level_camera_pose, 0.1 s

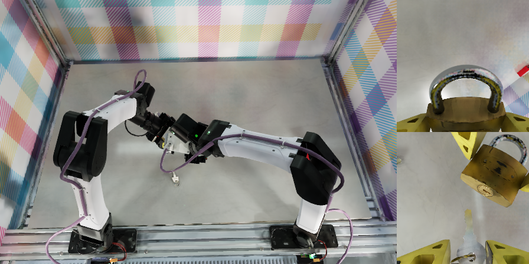R -16 837 438, -19 89 41, 10 -39 91, 23. L -73 862 489, 71 70 -12, 59 -49 64, 47. Camera 948, 0 86 51, 100 0 0
R496709360481589541510461591023 L482716372571570488559451564047

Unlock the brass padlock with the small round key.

R499703358483577562530444577000 L486707374577563493554441560002
